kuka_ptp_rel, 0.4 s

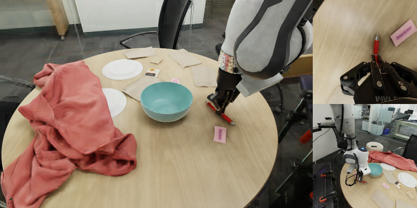R joints 9 33 -6 -142 32 175 8, 437 -24 17, 0 0 -100, 60 80 0, 11. Camera 449 483 447, 31 -69 -65, -92 -39 -1

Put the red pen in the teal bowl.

PTP_REL {A1 7.50, A2 -6.37, A3 -7.73, A4 -1.30, A5 -3.36, A6 -6.16, A7 3.95}
GRIP(0.6)
